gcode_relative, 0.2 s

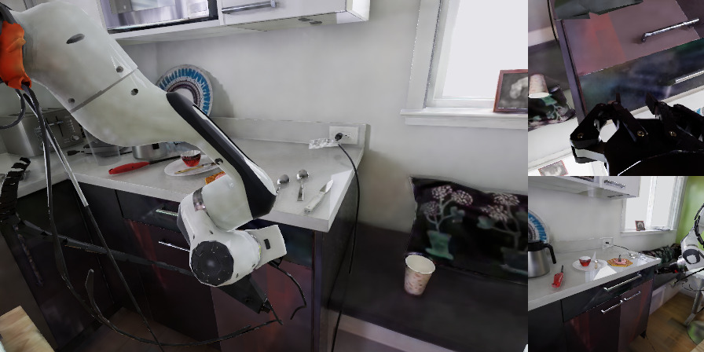R 590 -206 -70, 79 33 -52, -17 93 33, 52. Camera 99 -603 399, 72 57 -39, 60 -80 -6

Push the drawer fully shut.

G91 G1 X1.0 Y-0.1 Z-0.2 A0.1 B0.1 C0.1 S88.2
